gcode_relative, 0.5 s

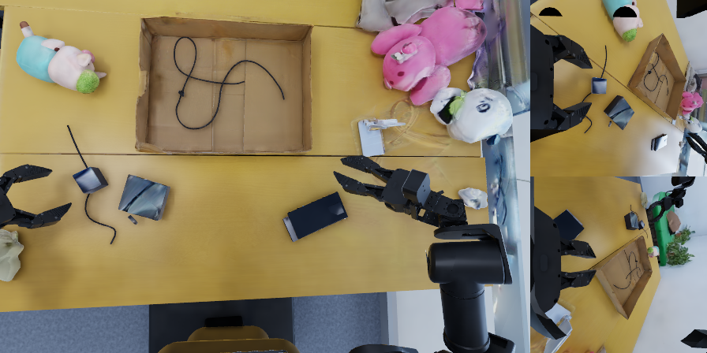R 377 -285 156, 40 64 -66, 85 -53 0, 32. L 337 387 86, 30 -52 -80, -86 -50 0, 85. Camera 295 8 912, 8 -13 -99, -1 -99 13

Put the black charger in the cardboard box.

T1 G91 G1 X-1.4 Y-3.0 Z0.6 A0.0 B0.0 C0.0 S32.4
T2 G91 G1 X0.0 Y0.0 Z0.0 A0.0 B0.0 C0.0 S84.1
